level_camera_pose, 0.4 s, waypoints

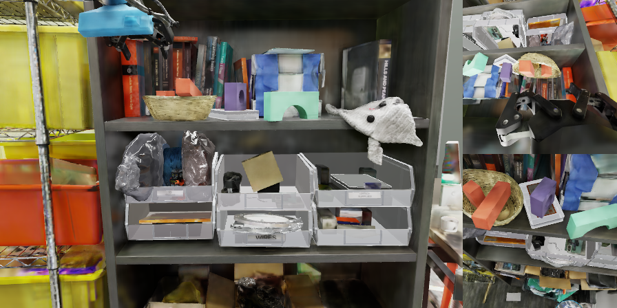R -198 -88 766, 9 65 76, -99 1 10, 88. Camera 449, 0 19 98, 100 1 0
R450478442509565576401501510088

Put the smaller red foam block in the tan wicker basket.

R451480441506564577400500508088
